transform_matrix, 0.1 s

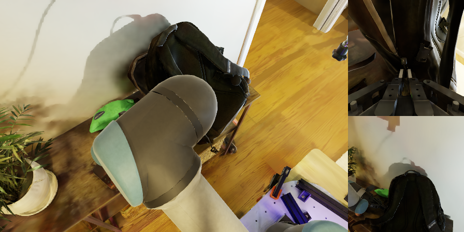R 583 -8 393, 15 -88 -44, -81 -36 45, 6. Camera 191 240 1226, 38 -31 -87, -63 -78 0
matrix: 0.561 -0.815 0.146 0.583 -0.296 -0.362 -0.884 -0.008 0.773 0.453 -0.444 0.393; gripper: 0.006

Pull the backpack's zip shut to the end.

matrix: 0.554 -0.819 0.150 0.597 -0.338 -0.387 -0.858 -0.001 0.760 0.425 -0.491 0.413; gripper: 0.000
